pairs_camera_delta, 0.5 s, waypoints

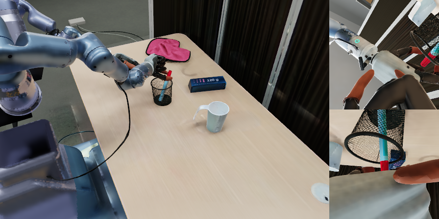R 19 -142 1212, 72 48 50, -22 -53 82, 41, tips -7 96 120, -18 129 143, -21 86 87, -36 86 75, -51 88 65. L -103 -162 1172, 75 7 -66, 65 12 75, 36, tips 26 90 117, 47 122 137, 40 78 84, 51 81 67, 66 79 55. Camera 812, 0 -75 -66

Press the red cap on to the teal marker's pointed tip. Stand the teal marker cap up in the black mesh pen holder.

R: position x=-2 y=-62 z=-39 rotation rx=+0.7 ry=+0.1 rz=-0.2 grip=+7 index index_x=+0 index_y=+0 index_z=+0 | L: position x=+0 y=+0 z=+0 grip=+6 thumb thumb_x=+0 thumb_y=+1 thumb_z=-1 index index_x=+0 index_y=+0 index_z=+0
